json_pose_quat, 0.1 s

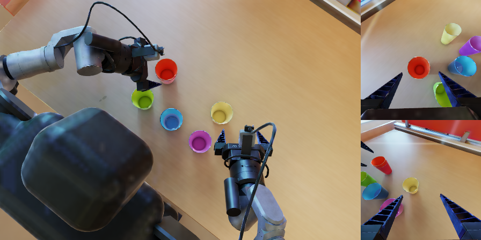R 361 -203 165, 64 46 -61, 59 -81 1, 102. L 374 131 133, 45 -50 -74, -75 -67 0, 102. Camera 143 -139 1253, 12 10 -99, 61 -80 0
{"right": {"position": [0.361, -0.203, 0.165], "rotation": [0.134, -0.854, -0.278, -0.419], "gripper": 0.102}, "left": {"position": [0.374, 0.131, 0.133], "rotation": [0.146, 0.852, -0.381, 0.328], "gripper": 0.102}}

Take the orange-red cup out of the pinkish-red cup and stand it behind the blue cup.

{"right": {"position": [0.362, -0.204, 0.165], "rotation": [0.133, -0.854, -0.278, -0.418], "gripper": 0.103}, "left": {"position": [0.379, 0.130, 0.134], "rotation": [0.147, 0.852, -0.382, 0.327]}}
